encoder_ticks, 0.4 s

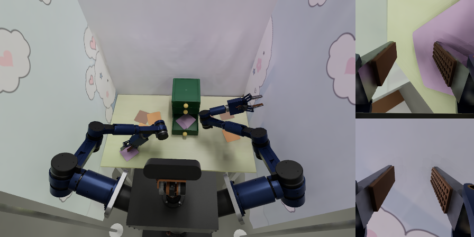R joints 157 -90 38 6 -134 0, 526 -457 342, 12 -95 27, -45 -30 -84, 46. L joints 23 87 -61 -77 112 -91, 331 355 34, -25 73 -64, 22 -60 -77, 45. Camera -187 -29 1282, 52 3 -85, 4 -100 -1
3833,1022,2478,2114,527,2051,46,2306,3037,1359,1172,3321,1007,45

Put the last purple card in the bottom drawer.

3833,1022,2478,2114,527,2051,45,2308,3036,1329,1153,3326,965,45
